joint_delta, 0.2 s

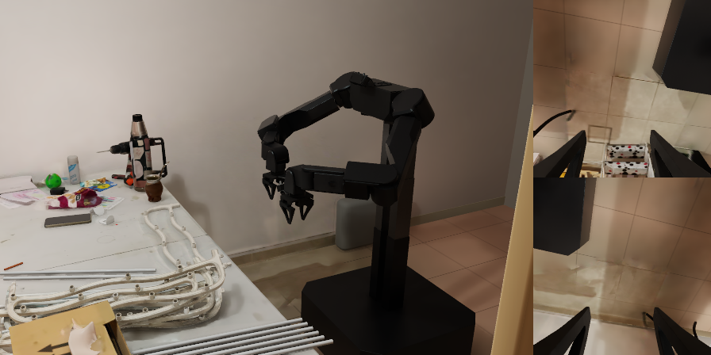R joints -57 25 74 -87 -59 46 89, 514 -82 101, 1 -1 -100, 97 24 1, 56. L joints 54 -32 -67 84 59 -35 -88, 553 151 101, 0 -1 -100, -99 -17 0, 58. Torso joints 80. Base. Camera 1412 1726 910, -40 -85 -34, -90 43 0

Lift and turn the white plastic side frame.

R500500500500500500500499 L500500500500500500500499 B510502497
